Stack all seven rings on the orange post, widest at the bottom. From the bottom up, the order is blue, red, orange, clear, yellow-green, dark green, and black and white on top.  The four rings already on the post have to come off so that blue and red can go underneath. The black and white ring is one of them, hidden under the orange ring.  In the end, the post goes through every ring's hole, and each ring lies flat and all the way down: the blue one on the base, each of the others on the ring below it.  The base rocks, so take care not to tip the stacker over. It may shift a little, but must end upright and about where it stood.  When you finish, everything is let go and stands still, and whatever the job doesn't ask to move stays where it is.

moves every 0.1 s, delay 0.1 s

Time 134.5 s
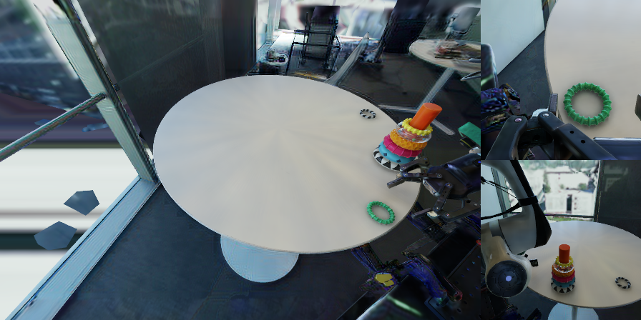C546 R593604314418557488484499599081e638455281

R484527496
R487526498
R491523499
R494520500
R497515500
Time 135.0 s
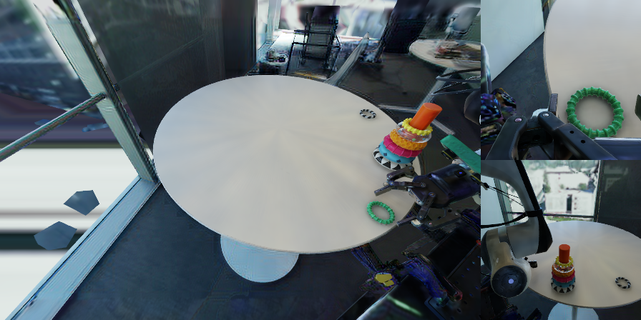C546 R588610312418556487484499599081e634458288

R498511500
R499508500
R499506500
R499505500
R499504500
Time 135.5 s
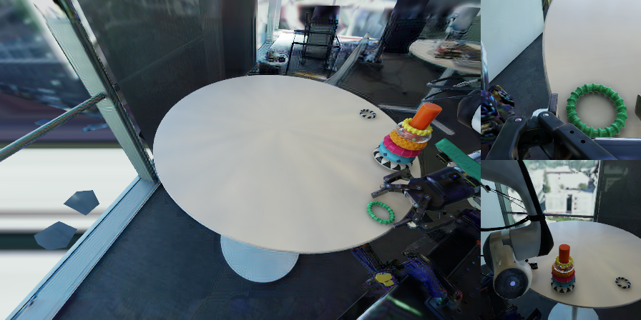C546 R587612312418556487484500599081e633460291

R500504500
R501504500
R502503501
R502502501
hold
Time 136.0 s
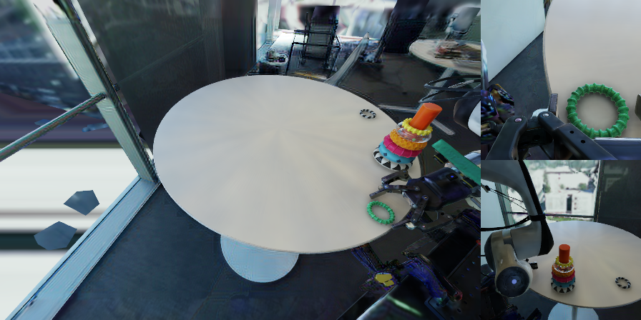C546 R587613312419557486483500599081e633460291

hold
hold
hold
R500499500499500500471
R500499500499500500471
R500499500499500500474
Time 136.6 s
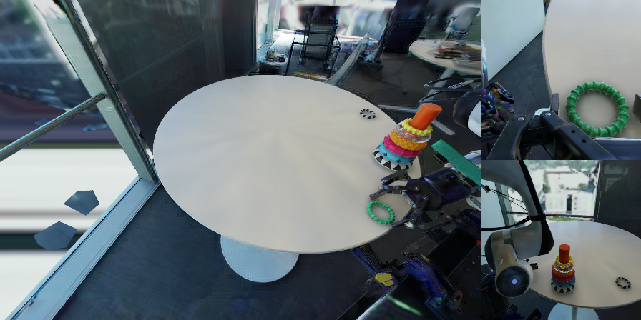C546 R587613312419558486483500599068e633460291

R500499500499500500484
R500500500499500500488
R500500499499500500488
R500500499500500500488
hold
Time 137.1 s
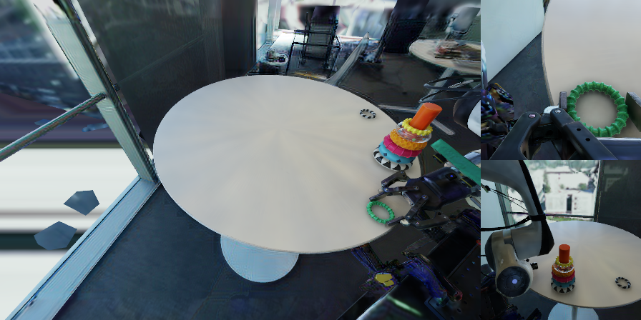C546 R587613313419557486483500599063e633460291

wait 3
R501492499
R501484498
R504475506
R507466513
R513450524
R518436533
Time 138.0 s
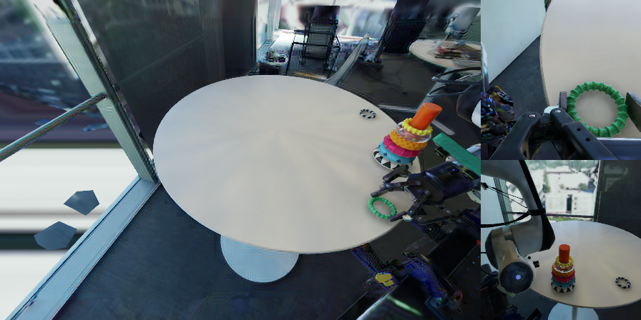C546 R589608316420558485482501598063e636457284

R520422535
R519412533
R518407526500501503490
R518405521500500503490
R522411521500500503490
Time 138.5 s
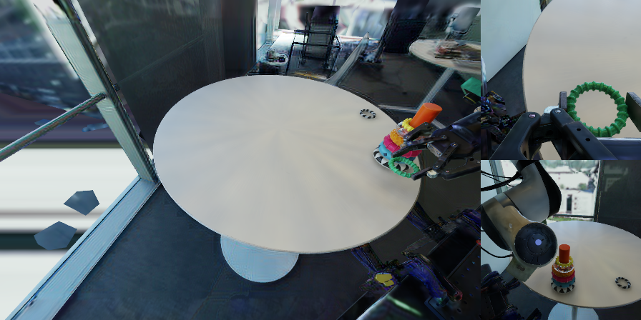C546 R597581330421559486483500599063e643450265

R526417523500500503490
R532435532499500503490
R536452540498499503490
R537474548498498503490
R537492554497497502490
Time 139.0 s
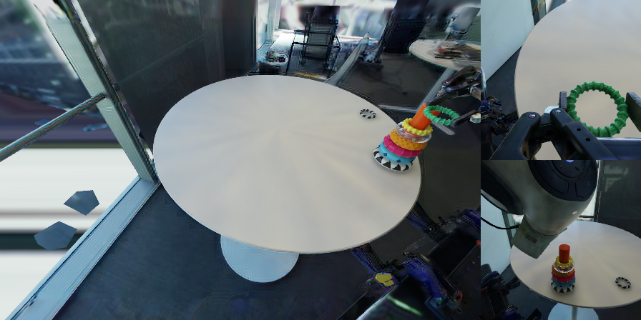C546 R611557347420559491487497599063e647450257

R530506550496496502490
R525515544496495502490
R515519528497495502490
R508518516498495503490
R502510506499496503490
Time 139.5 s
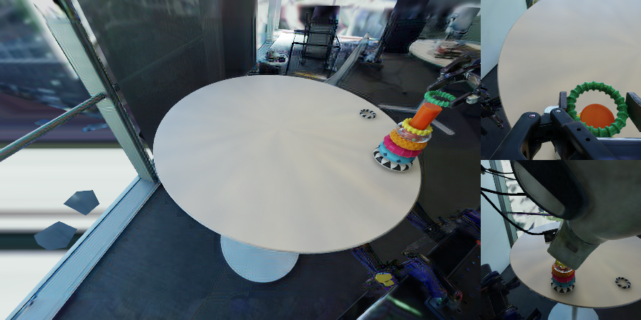C546 R619562360421560489486501599063e647451271

R499501502500496504490
R498494500501497504490
R498492499501497504490
R497492498501497504490
R497492498501497504490
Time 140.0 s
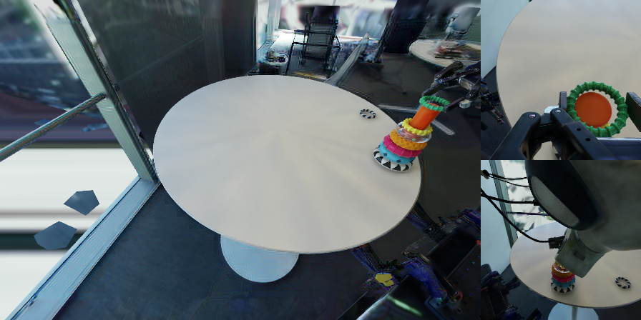C546 R619564360421560487485501599063e646453276

R498494499501498504490
R499497500
hold
R498501501
R498501501
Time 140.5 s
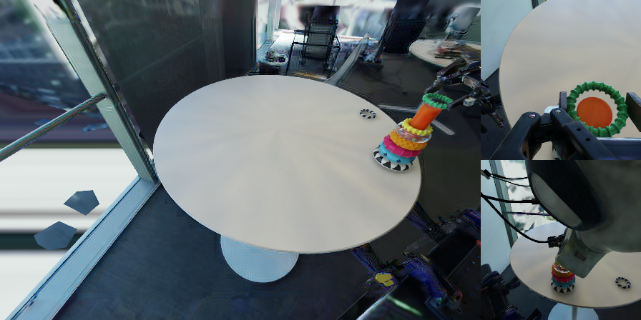C546 R620562360419557486483500599063e647453276

R498501501
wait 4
R501501501
R501503502
R501509502
R500515502
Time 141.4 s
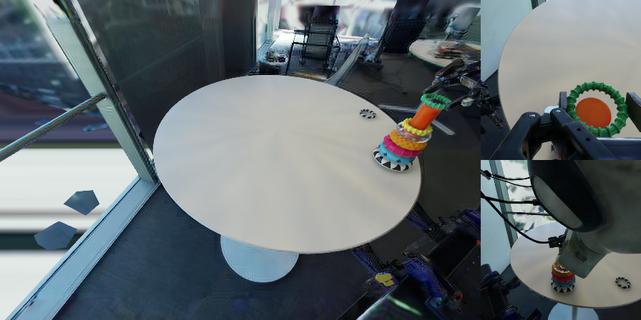C546 R619563360419557486483500599063e646453277

R500520502
R500524502
R500532502
R500539502
R500537501
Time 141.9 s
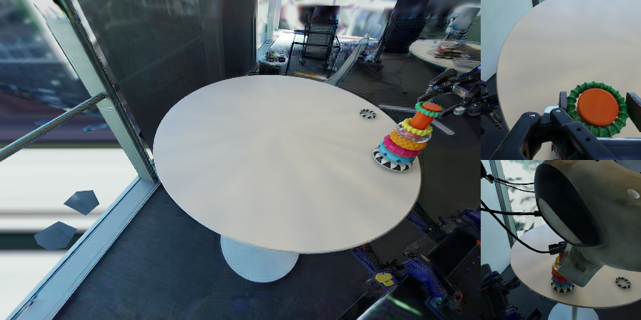C546 R619570360418555485482500598063e646455282

R500533499
R500522499
R500513500
R500507501501501497490
R500504502501501497490
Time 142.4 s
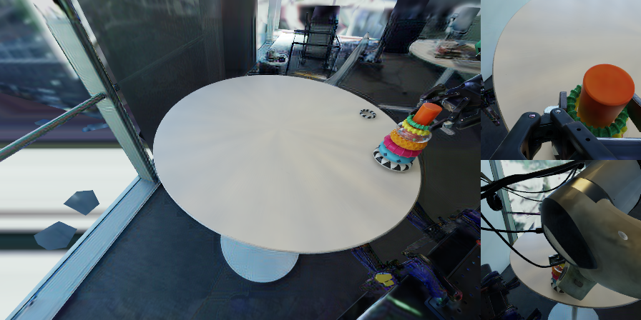C546 R619578360418556485482501598063e645458287

R499503501
R499501499
hold
hold
R500500498
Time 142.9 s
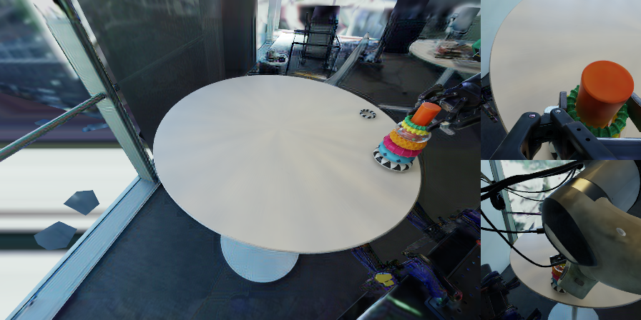C546 R619579360419557486482500598063e645457287

R500500498
R500500498
hold
hold
hold
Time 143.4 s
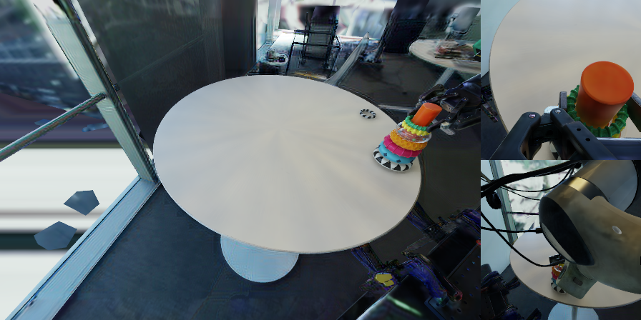C546 R619579360419558486483500599063e645457287

hold
hold
hold
R508496501500500500514
R516492502500500500514
R529490510500500500514
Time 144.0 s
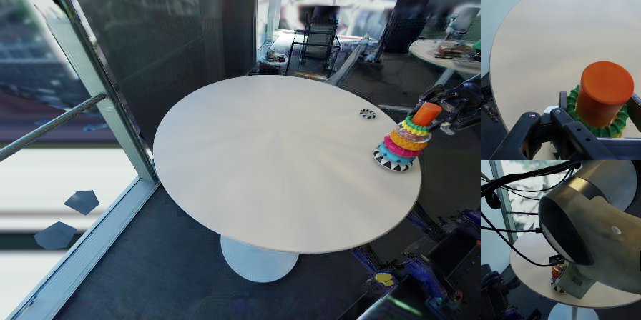C546 R620579360419558487484500599074e646457287

R539487516500500500506
R544494537500500501500
R544504554499500502500
R535521571497500502500
R525536582496501502500
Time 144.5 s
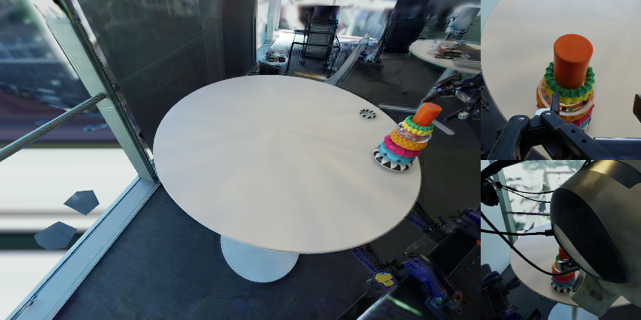C546 R635577375420559494491497600077e649464295

R510546589496501502500
R500550591496501503500
R495550590497501503500
R495549589498501503500
R498543580498500503500
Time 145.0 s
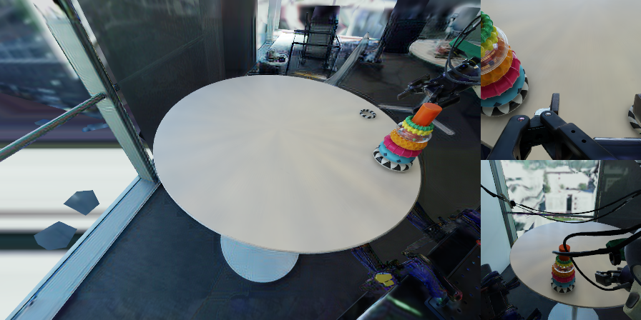C546 R635591403420559498497499600077e651481314

R500539571498499503500
R500530554498498503500
R499523540499497503500
R499515524499496503500
R498508513499496503500
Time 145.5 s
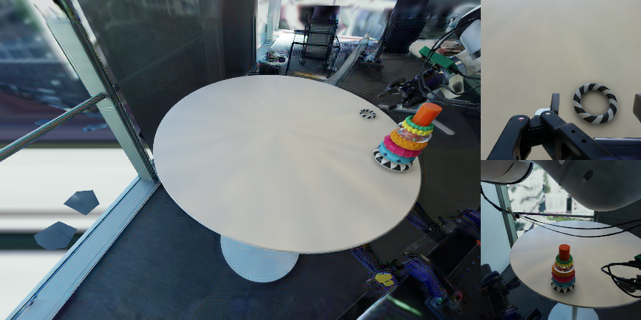C546 R636602423420560500500499600077e654499325

R497504506499496503500
R496501502499496503500
R496501500498497503500
R495502499498497503500
R497503499499497502500
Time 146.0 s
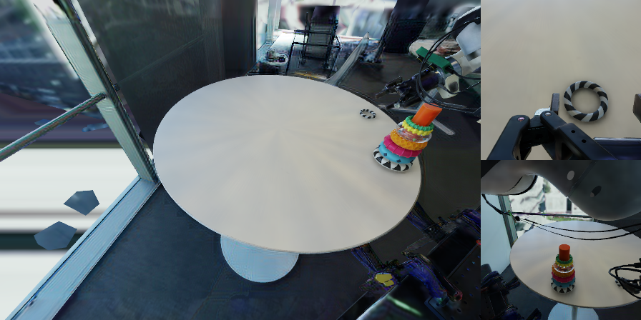C546 R636602424419558499499500600077e655504327

R498502500
hold
hold
hold
hold
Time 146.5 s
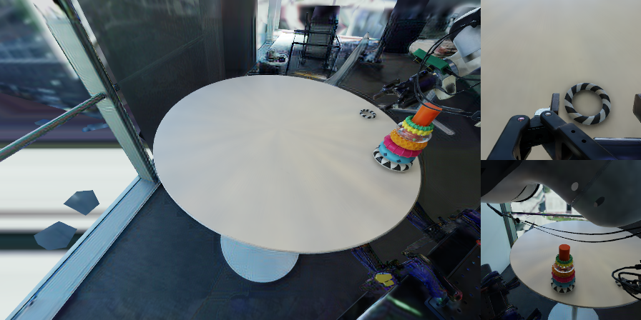C546 R635603424418557497496500600077e655506328

hold
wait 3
R494506499
R490512498
R485520498
R483526498
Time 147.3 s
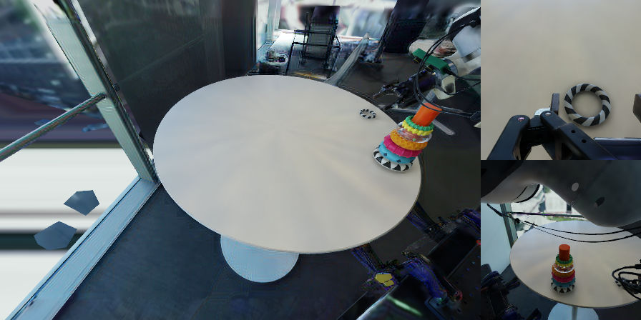C546 R633604424418557496496501600077e655507328

R485526499
R488524500
R492520501
R494517502503501499500
R497512502503501499500
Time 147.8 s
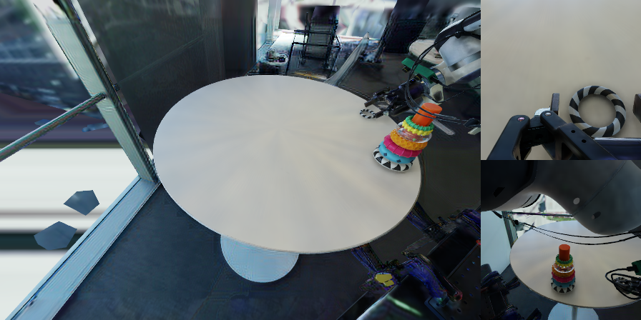C546 R629611423418557495496503600077e653510329

R498509503503501499500
R499506503503501499500
R500505504504501499500
R500505504504501499500
R500505504503501499500
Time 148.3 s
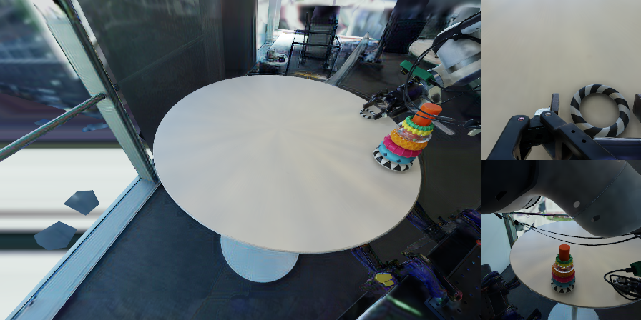C546 R629612423418557495496503600077e652511329

R499504502
R499502500
hold
hold
R502498499
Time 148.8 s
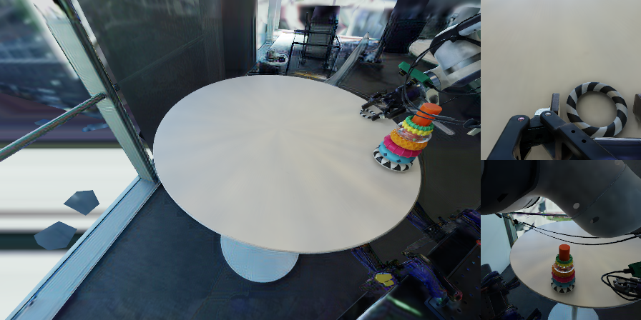C546 R628614424418558497496501600077e652511329

R501498499
R501498499
R500498499
R499498499
R499498499
R500498499
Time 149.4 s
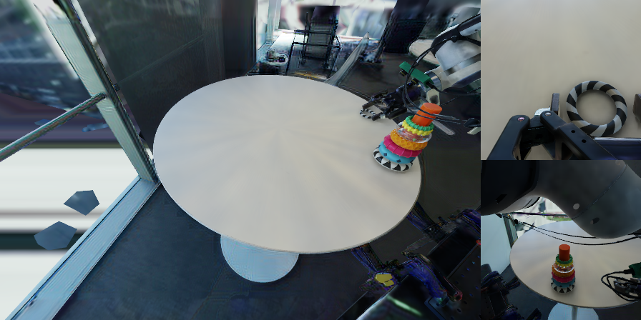C546 R628614424418557497497501600077e653511329

hold
hold
hold
hold
hold
R500501500500500500473
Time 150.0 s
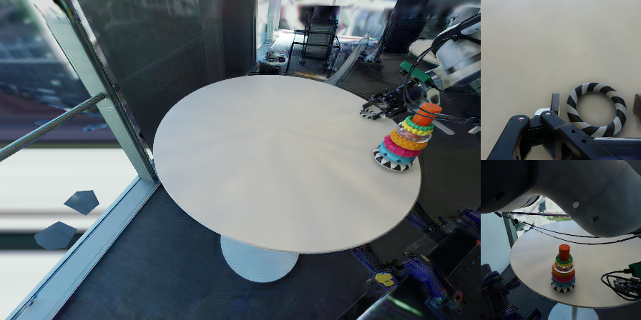C546 R628613424418557497497501600077e653510329

R500501500500500500473
R500501500500500500477
R500500500500500500486
R500501500500500500490
R500501500500500500490
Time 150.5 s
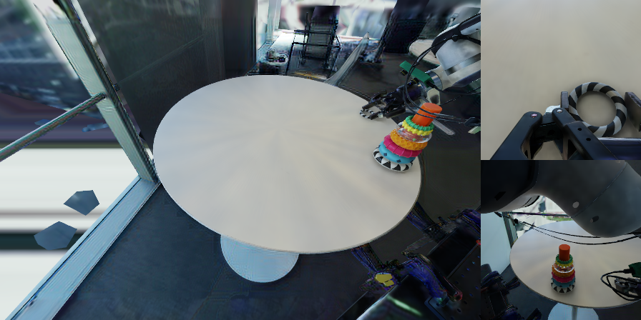C546 R628613423418557497497501600061e653509329

R500501500500500500490
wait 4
R500492500
R500484499
R499473491
R498465482500499500490
R495451467500498500490
R493439454500496499490
R492427446499495499490
